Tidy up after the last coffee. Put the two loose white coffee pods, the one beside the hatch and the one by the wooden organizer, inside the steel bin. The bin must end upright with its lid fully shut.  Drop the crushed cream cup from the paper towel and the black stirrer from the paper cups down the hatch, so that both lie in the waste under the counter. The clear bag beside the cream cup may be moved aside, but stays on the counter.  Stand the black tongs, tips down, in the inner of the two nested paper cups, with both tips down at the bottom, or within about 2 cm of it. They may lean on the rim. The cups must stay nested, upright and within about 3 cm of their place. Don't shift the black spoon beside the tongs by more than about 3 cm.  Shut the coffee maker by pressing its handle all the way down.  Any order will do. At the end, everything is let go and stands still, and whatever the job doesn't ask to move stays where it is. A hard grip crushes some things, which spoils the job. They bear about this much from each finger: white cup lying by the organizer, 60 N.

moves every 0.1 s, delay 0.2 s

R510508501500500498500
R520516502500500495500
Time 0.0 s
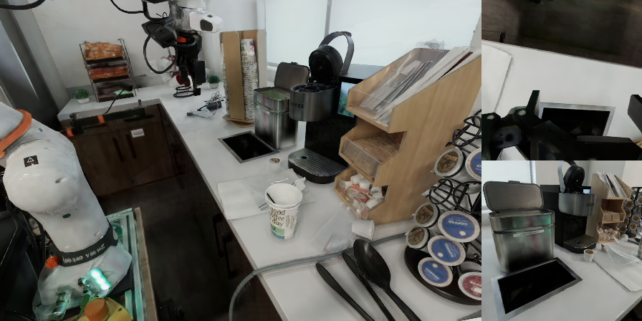C530 R457541433483597520446474580088e379474341

R540531504499500491500
R555543504498499487500
R566553504497499485500
R571558505497499484500
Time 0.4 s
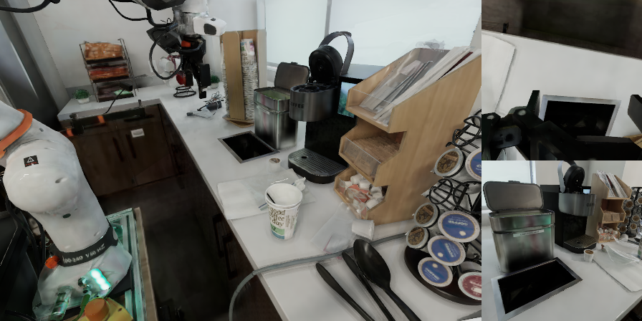C530 R463545434489597520446477581088e381474342

R570562505497499484500
R569563505497498485500
R565566505497498488494
R563567505497498490494
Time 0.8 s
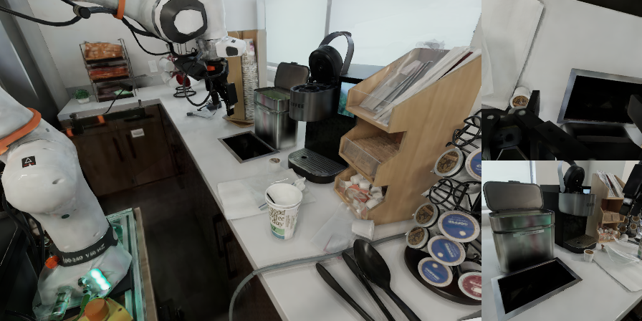C530 R483562436505598519444487582088e390472349

R561570505498498492491
R559572506498498493500
R555568506498498494493
R553562507499498495500
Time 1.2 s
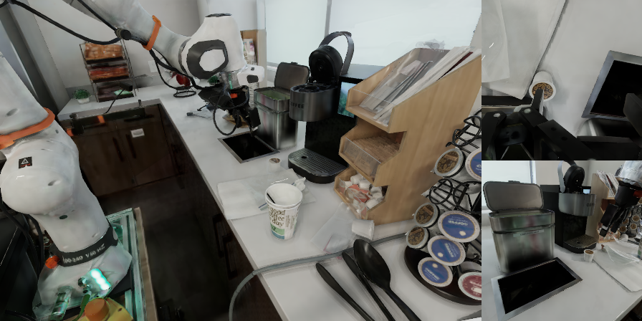C530 R500582437515597517443494582080e404472359

R547550508499499495500
R543541507499499496500
R534528506499499497500
R527519505
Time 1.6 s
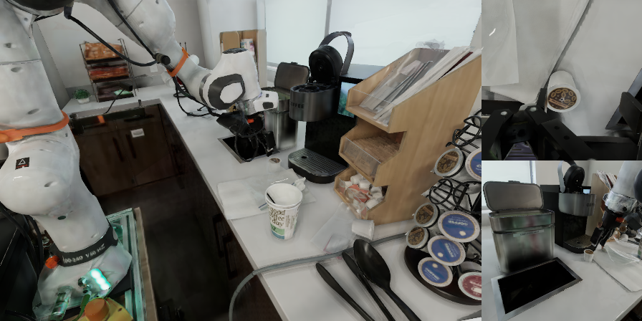C530 R512600437520597516442498581075e420476368

R520509505
R515503503
R512499502
R510499501
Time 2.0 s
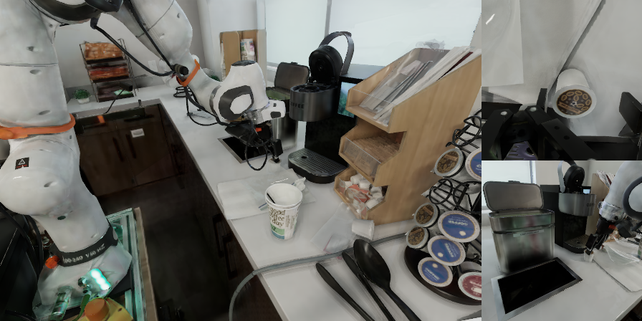C530 R517607439520597516442499581075e427479372

R509499501
R509500500
R508500500
R506501500
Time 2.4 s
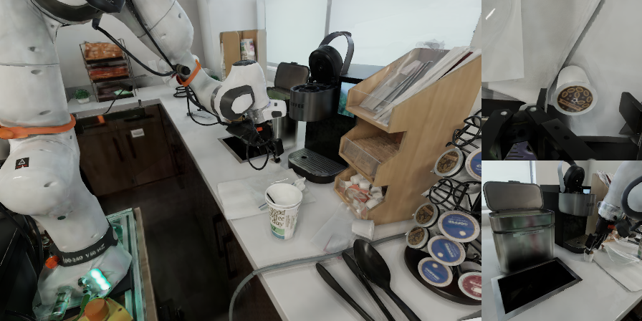C530 R518607439521596516441499581075e427480372

R503501501
hold
hold
hold
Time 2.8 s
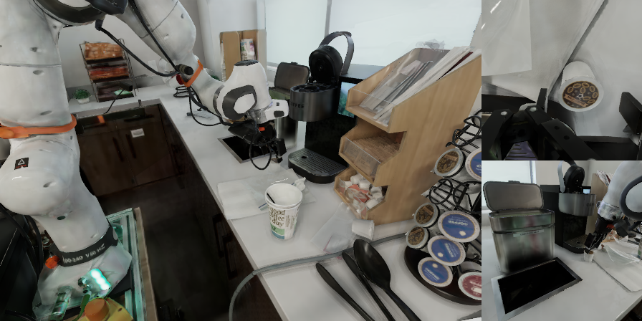C530 R520607439522596516441500581075e428480372

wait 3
R501504501
R503509501
R503512501
R504515502
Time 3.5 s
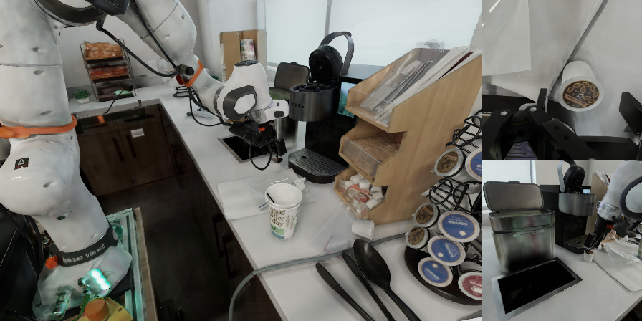C530 R520607439522596516442500581075e429481373

R504513502
R504510501
R504506501
R503503500
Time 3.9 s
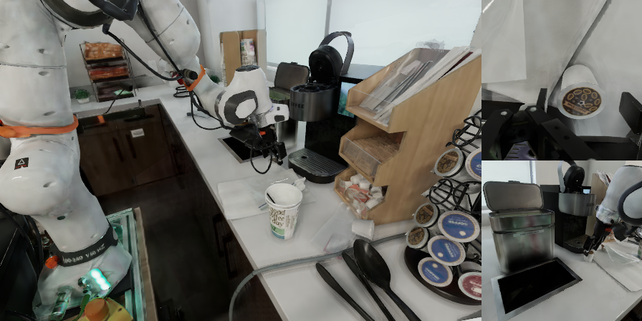C530 R520611439522596516441500581075e431482374

R503501500
R502500499
R502501499500500499491
R502501499500500499491
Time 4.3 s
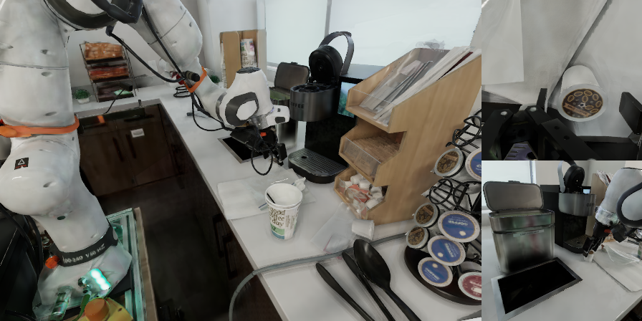C530 R521612440522596516441500581075e432482374

R501502499500500499487
R500502499500500500494
R499502500500500500460
R499501501500500500460
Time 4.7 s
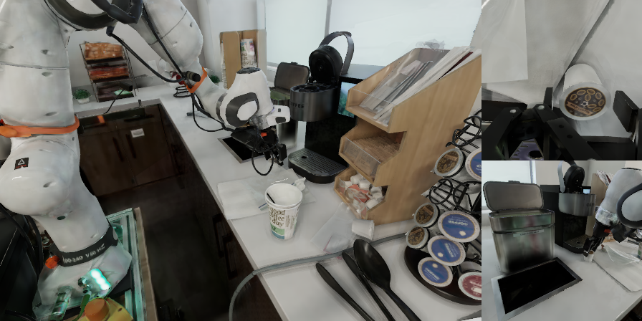C530 R522612440522596516442500581062e432483374

R499500501500500500460
R499500500500500500460
R499500500500500500460
R500500499500500500460
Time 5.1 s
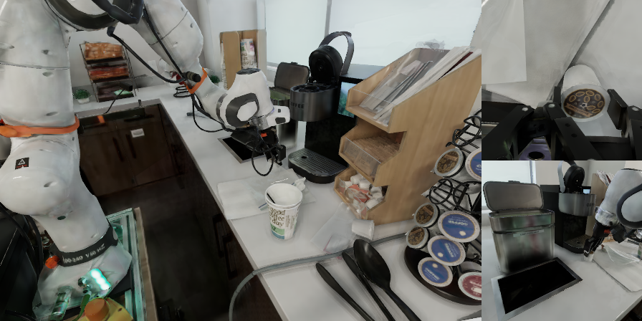C530 R522612440522596516441500581050e432483374

R497488497
R494476495
R488452491
R481431487
R475417488
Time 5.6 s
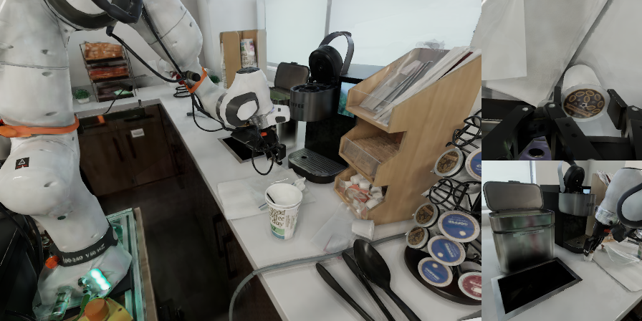C530 R522610440523596516441500581049e430482374

R470411491
R468418510500502503490
R469428527500505504490
R474439549499507505490
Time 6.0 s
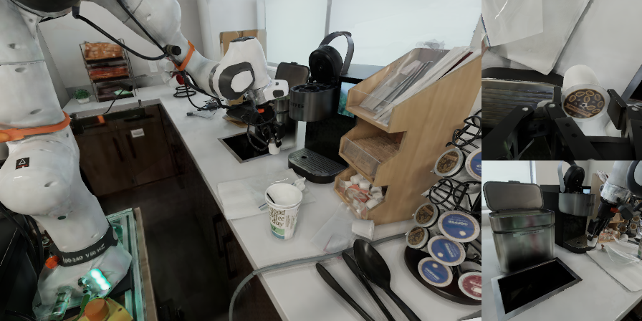C530 R520588439525596516442501582049e420476368

R481446562498508505490
R488450569498509505490
R493452572497509504490
R500457573497510504490
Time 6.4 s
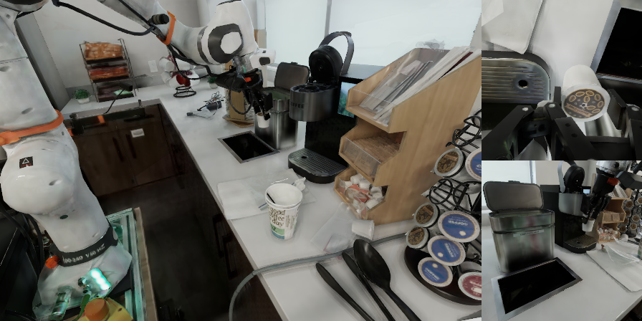C530 R512568453524596515448499585049e413474366

R505460575497510505490
R517469575497508505490
R527477575498506504490
R538489569498503504490
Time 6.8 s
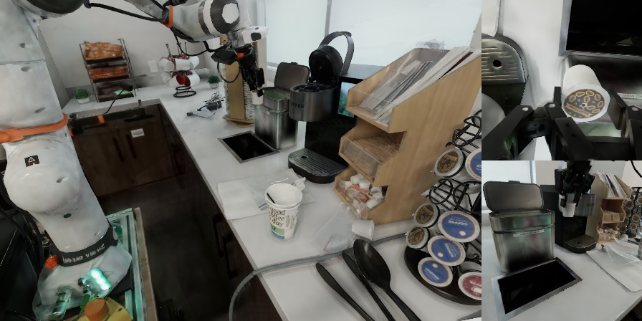C530 R510554473524596512456500590049e418478374

R544498564498502504490
R542502554499501503490
R540500548
R531494536
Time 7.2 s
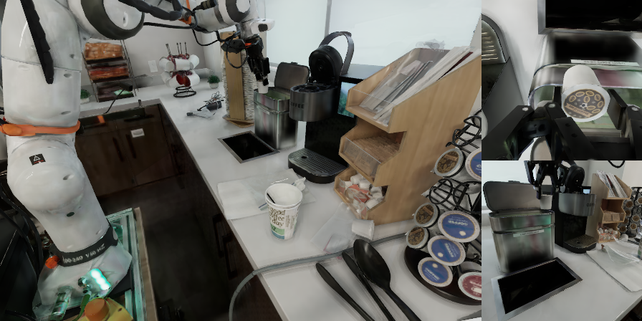C530 R518552492522597509460501591049e431489389

R521492526
R512493516
R506493509
R502493504
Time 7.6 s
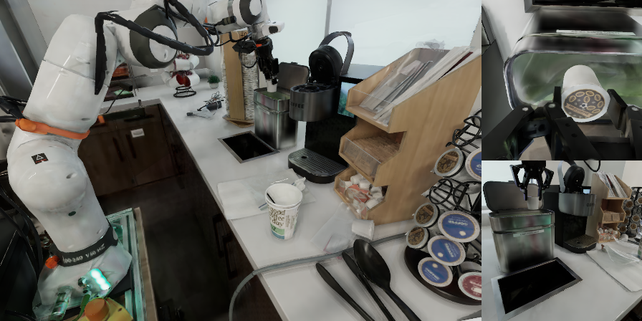C530 R526553502522597510461500592049e440502400

R500493500
R499493499499498502490
R499494498498498502490
R499494499
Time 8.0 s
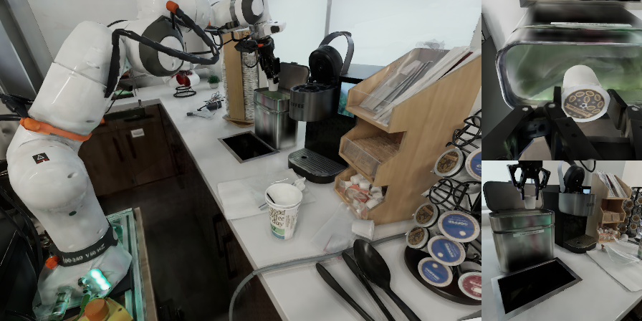C530 R528553504522597510462499592049e441507403

R500497501
hold
hold
hold
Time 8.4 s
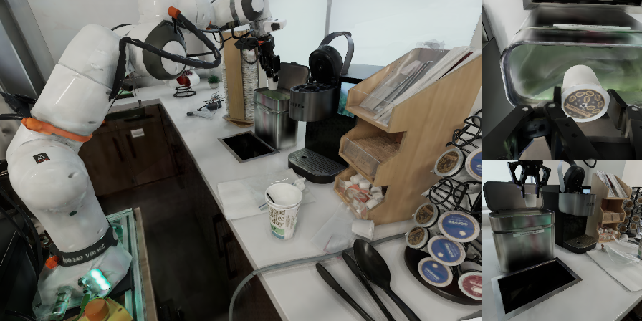C530 R527551504521597509460500592049e442509404

hold
R499499499
R498499499
R498499499
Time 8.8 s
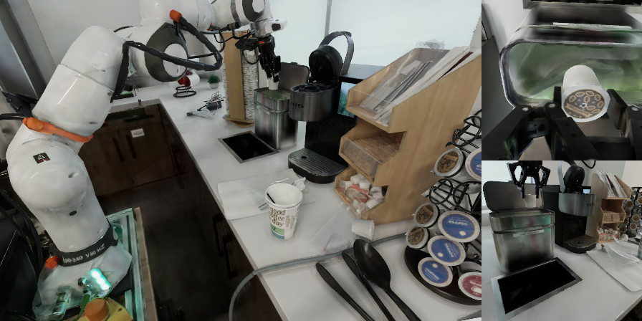C530 R528551504521597509460500592049e442510405

R498499499
R498499499
R498499499
R498499499
R498499499
R498499499
R498499499
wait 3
R499501498
R499501498
R500501499
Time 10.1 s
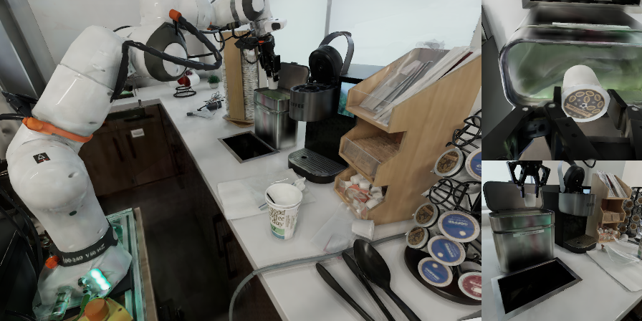C530 R527551504520597509460500592049e442509405

hold
hold
hold
R502512501
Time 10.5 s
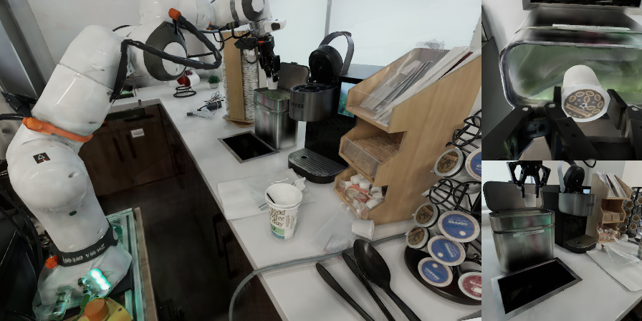C530 R527551504520598509460500591049e442509405

R504523503
R507543507500500501490
R510559512
R513570516501500501490
R515577518501500501490
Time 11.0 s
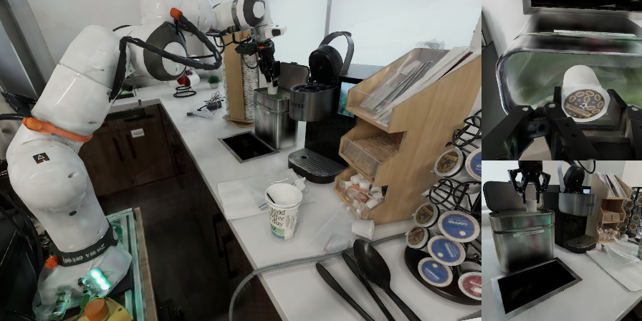C530 R527558503519598507459501591049e443510405

R516575518502500501490
R516570517502500501490
R515559515
R514549514
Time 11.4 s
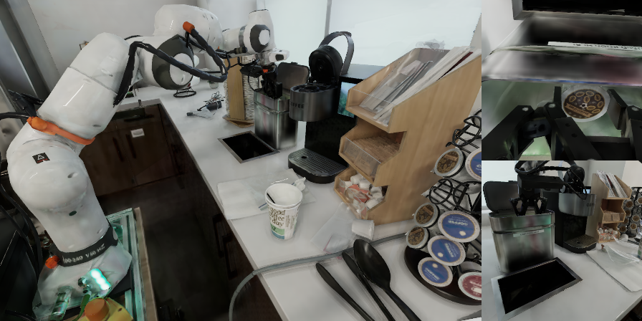C530 R529580505516599505459502591049e445516407

R513539514503500500490
R512533514
R511525514
R511523513
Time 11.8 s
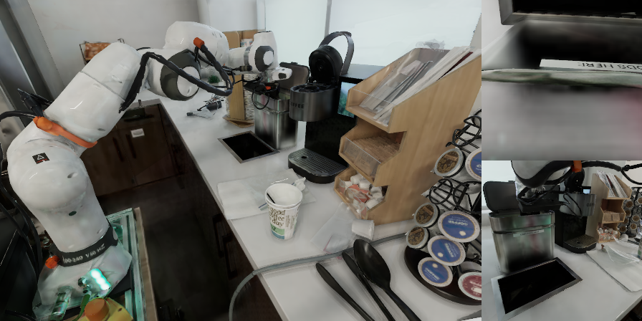C530 R531595506514599504459502591049e448522409

R509523512
R507522511e504527508
R506517511e504525508
R506510511e503522507
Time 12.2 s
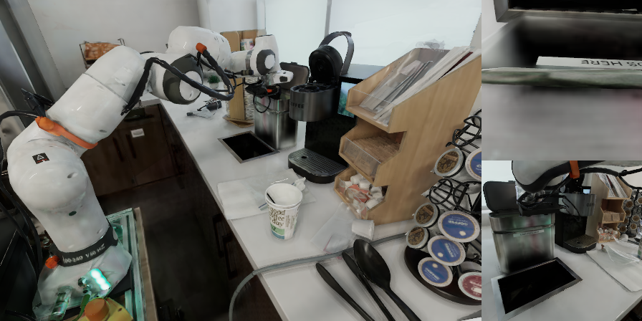C530 R532598507514599505460501591049e448525409

R506506511e502521507
R506505511e502520507
R505504511502499499517e502519507
R505500510502500499517e501516506
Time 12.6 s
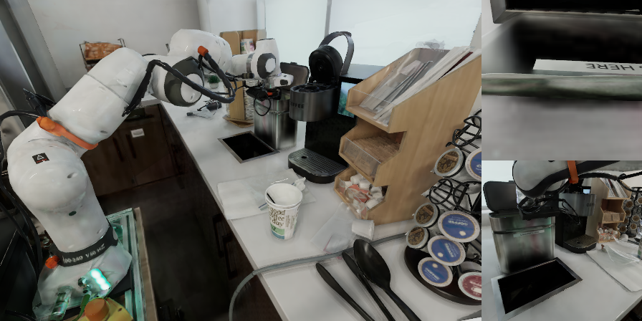C530 R532601507513599505460501591049e449526410

R504497507501500499517
R503496504501500500511
R501495500
R500496497
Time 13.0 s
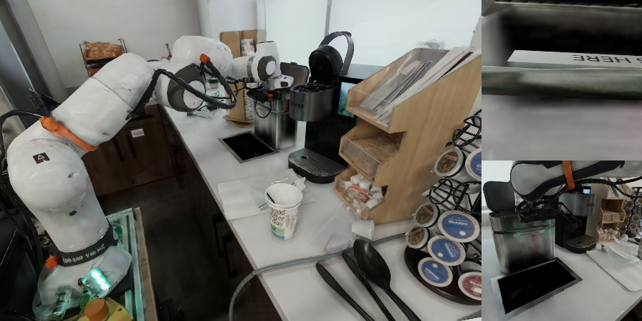C530 R533602510514599507459500591065e449530411

R498497496
R498499496
R499500496
R499500497
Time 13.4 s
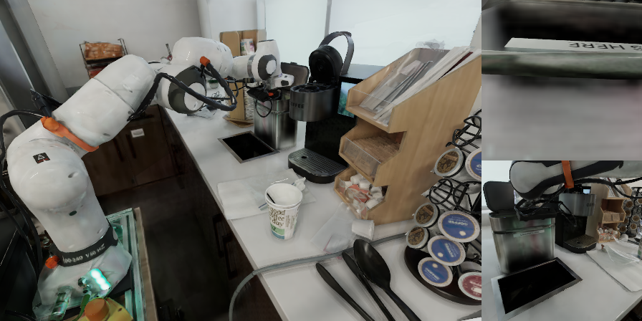C530 R534601510514599507459499591066e449531411

R500500498
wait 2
R498487498
R496474498500500499500
R493449496
R489428494500500498500
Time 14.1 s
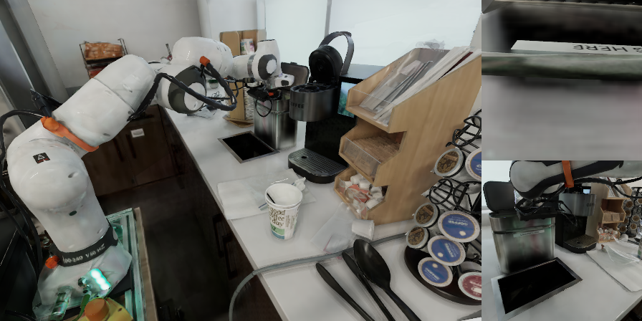C530 R534600510514599507459499591066e449530411

R484413493501500497500e484448487
R480407492501500496500
R476414488500500496500
R475425483499500497500
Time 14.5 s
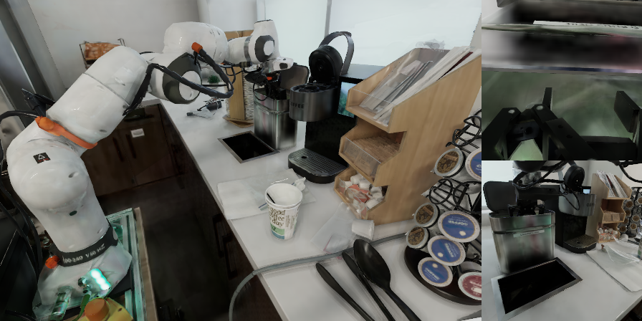C530 R533581510517598509459499591066e447523410

R466449471498499498500
R457468461498498498500
R443486447497497499500
R432495435498496499500
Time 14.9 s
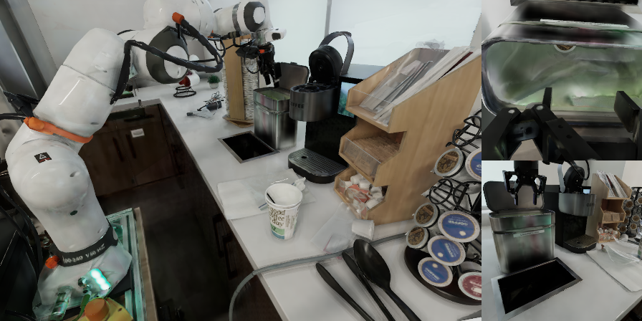C530 R526557507520597511457499590066e441509405

R430506420497496499500
R427525407494495501500
R439542396493493502500
R451552389492491502500
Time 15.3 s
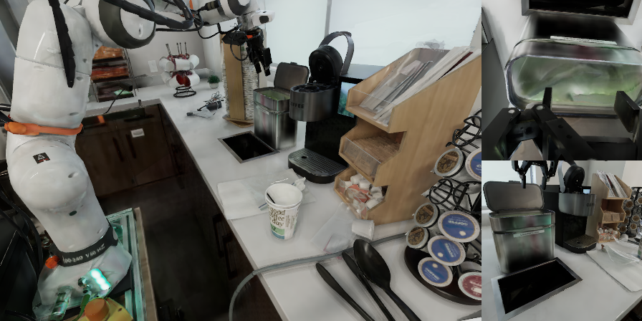C530 R516543497524596515455498589066e430489391

R471553385493491501500
R489542389496491498500
R502526395499491496500
R507517400500490496500
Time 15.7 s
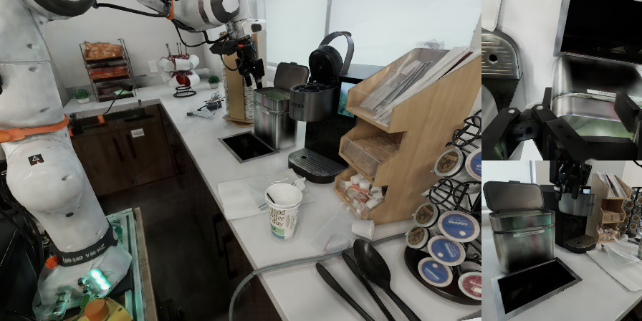C530 R508552470520597510447503585066e417477373

R509515405500490496500
R510516410501490496500
R514520415501490495500
R516524418500490495500
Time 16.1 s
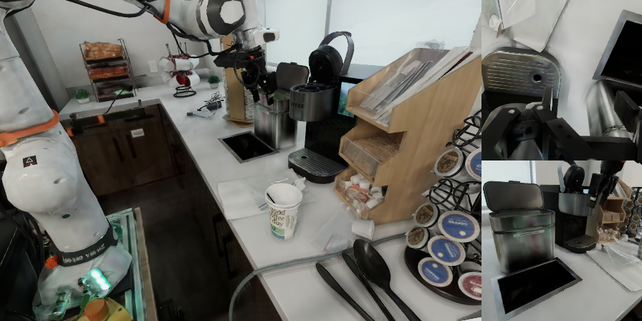C530 R515557440520597509440505580066e409473362

R520528422500490495500
R523531425500490496500
R527535429500490496500
R531538431500490496500
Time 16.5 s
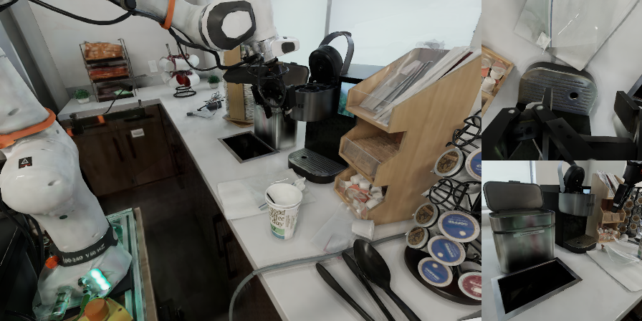C530 R523563414522597511433507574066e406472355

R536542434499490496500
R540545436499490496500
R543547437498490496500
R545547437498491496500
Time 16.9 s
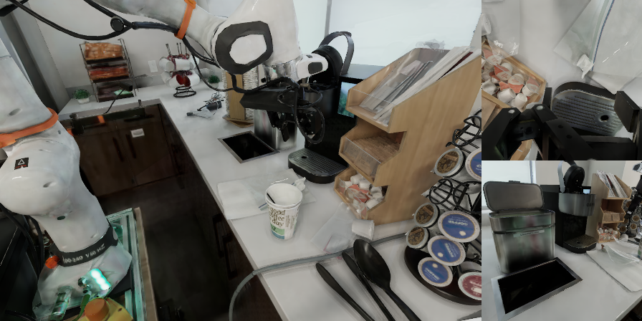C530 R533572392523596514427508567066e410473354

R548546438497491496500
R551545439497491496500
R551546450497492497500
R550548460497494497500
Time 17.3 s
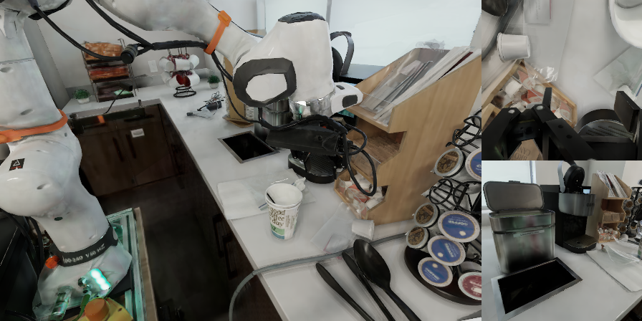C530 R545585372524596516421510560066e422476356

R545546474497496498500
R540543485497498498500
R531534493498499498500
R524525498
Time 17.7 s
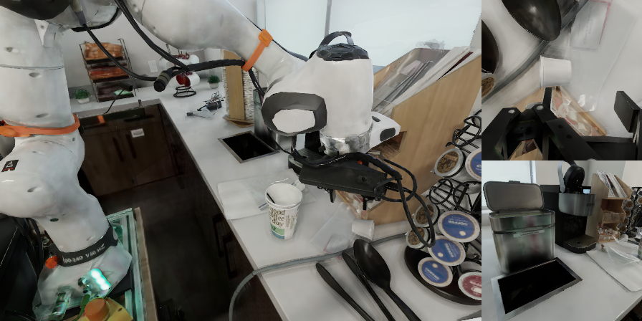C530 R557597359524596516418511556066e436482359

R516515499
R510508499
R507504499
R504503499
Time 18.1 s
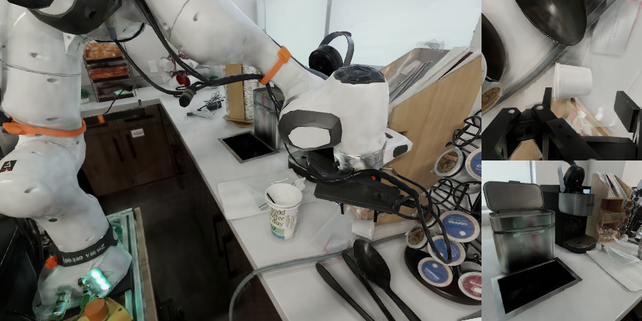C530 R563604358523596515417512555066e444487361

R503503499
R502504499
R502504499
R500504499
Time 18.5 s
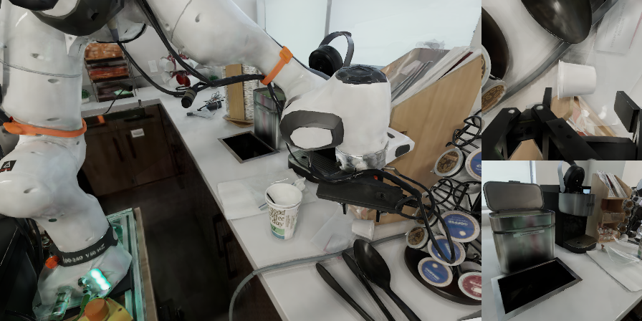C530 R564604358524596515417512555066e444487361

R499502500
hold
R498500500
R498500500
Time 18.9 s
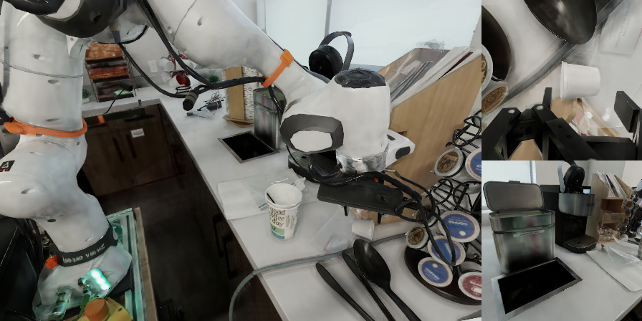C530 R565605358525596515417513555066e445488361

R497500500
R497499500
R498499500
R498498500
R499498500
R499498500
R499498500
R499498500
R499498500
R499498500
R498499500
hold
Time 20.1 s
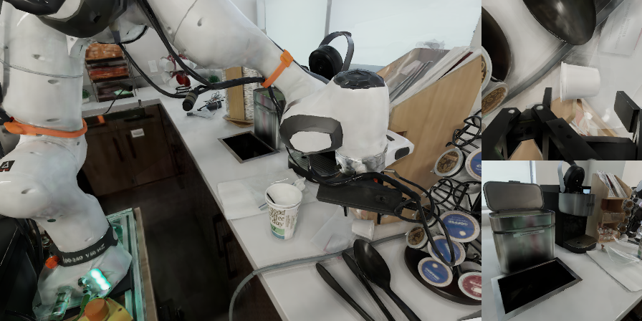C530 R565605358525596515418513555066e445488361

hold
hold
hold
hold
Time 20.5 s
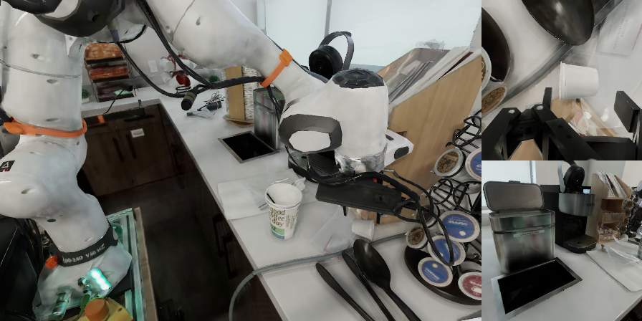C530 R564605358525596515418513555066e445487361

hold
R503507501500502500500
R505514501500504500500
R507520502500504500500
R509526503500504500500
R511529503500503500500
R513530503
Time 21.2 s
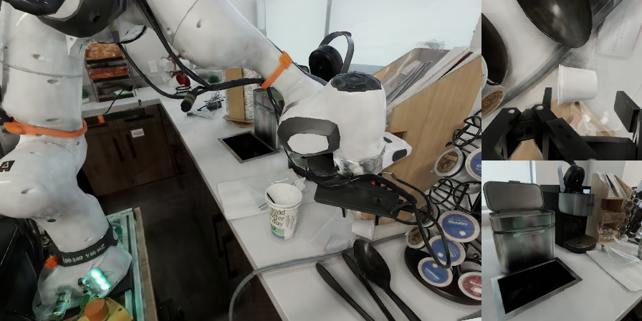C530 R564606358526596515418513556066e445488361

R513525502
R514519501
R514512500
R514508500
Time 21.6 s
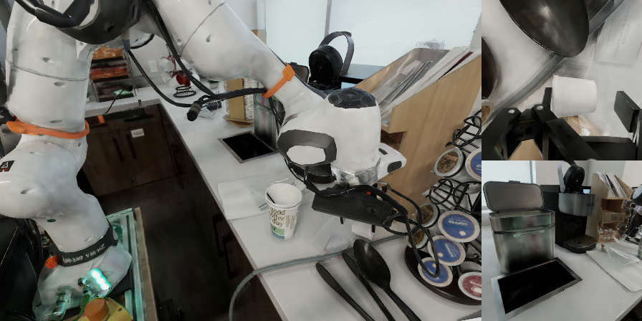C530 R564613359525596514419513557066e448490362

R514506500
R513506500
R513506500
R511507500
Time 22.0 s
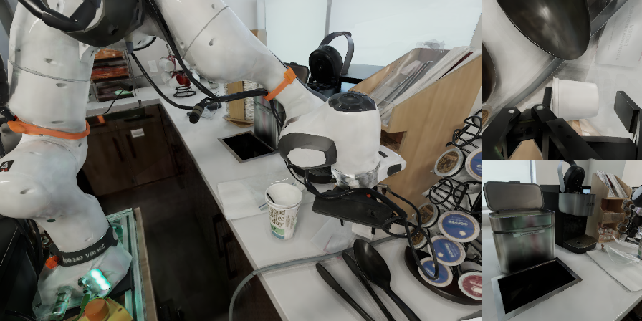C530 R564614359525596514419513557066e449491362

R508506500500500500490
R505504500500500500490
R502501500500500500460
R500499501500500500460
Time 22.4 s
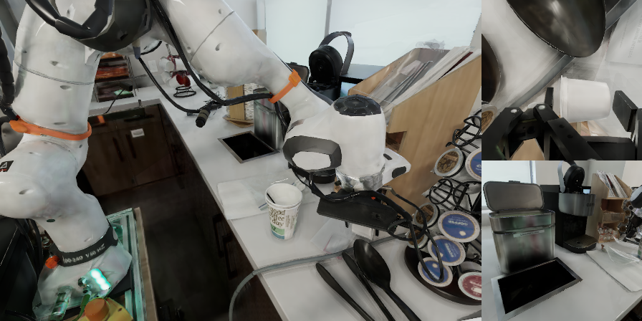C530 R567616359526596514419513558059e451493362

R499498501500500500460
R498498501500500500460
R497499500500500500461
R497499500500500500461
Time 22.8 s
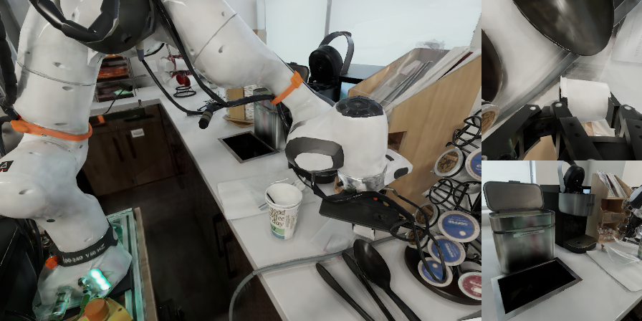C530 R568616359526596514419514558039e452494362

R497499500500500500461
R497499500
R497499500
R497499500
R497499500
R497499500
R497499500
R497499500
R497499500
R498499500
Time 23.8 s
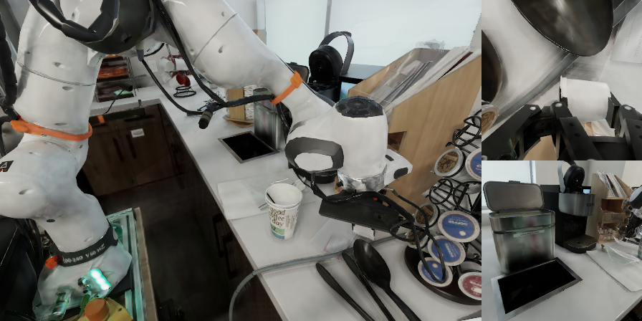C530 R568616359526596514419514558039e452494362

hold
hold
hold
R497487499
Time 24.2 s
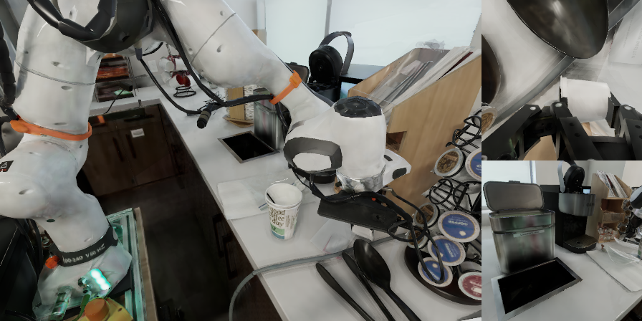C530 R567616359526596514419514558039e452493362

R494475497
R484456499
R475441502500501502490
R460436515500504504490
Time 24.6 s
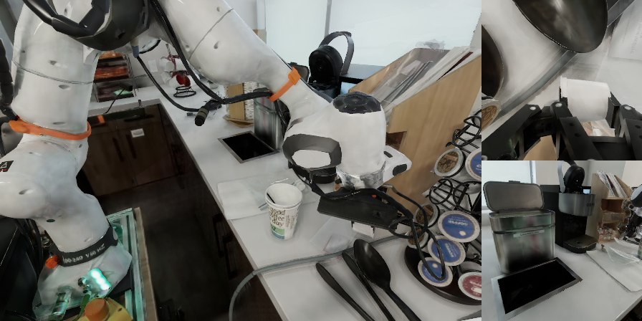C530 R567613359527595514420515558039e449491362

R449437528501507505490
R440443541501510505490
R434450548502511505490
R433455551502511505490
